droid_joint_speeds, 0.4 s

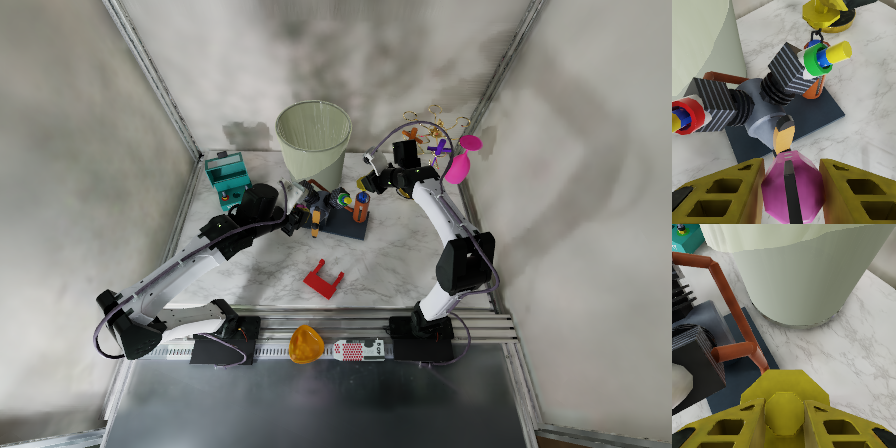R joints 15 95 85 -37 -25 -25, 423 -129 237, 51 55 -67, 74 -67 1, 18. L joints -41 64 64 -32 -2 0, 268 69 293, 65 -54 -54, -65 -76 -1, 27. Camera -172 -11 952, 51 -2 -86, 0 -100 2

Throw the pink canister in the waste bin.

[0.00, 0.00, -0.07, 0.07, 0.00, 0.00, 1.00, 0.28, 0.08, 0.06, 0.28, 0.07, 0.01, 1.00]
